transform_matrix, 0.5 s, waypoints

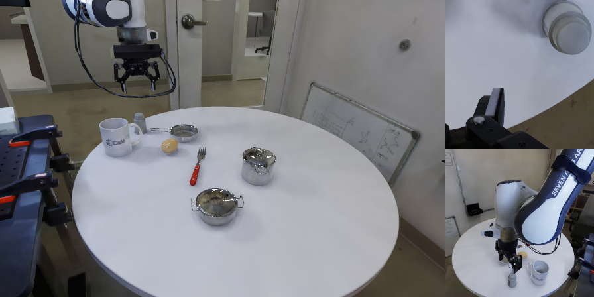R 449 323 141, 1 3 -100, -99 13 -1, 87. Camera 321 -595 464, 39 76 -52, 90 -42 5
matrix: -0.131 -0.991 0.012 0.449 -0.991 0.131 0.028 0.323 -0.030 -0.009 -1.000 0.141; gripper: 0.087

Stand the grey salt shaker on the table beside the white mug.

matrix: -0.131 -0.991 -0.001 0.434 -0.991 0.131 -0.001 0.309 0.001 0.001 -1.000 0.162; gripper: 0.088
